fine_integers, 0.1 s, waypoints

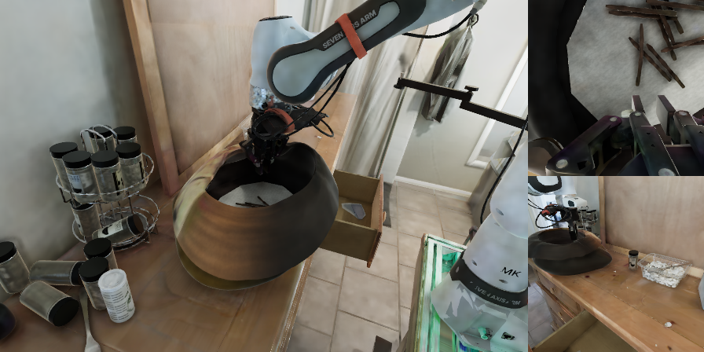R 535 2 399, 0 -1 -100, 46 89 0, 19. Camera 240 594 789, 37 -76 -53, -88 -48 6
53505,223,39898,7355,30478,-79,1916

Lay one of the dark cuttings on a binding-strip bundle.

53505,223,39498,7370,30537,-37,2000
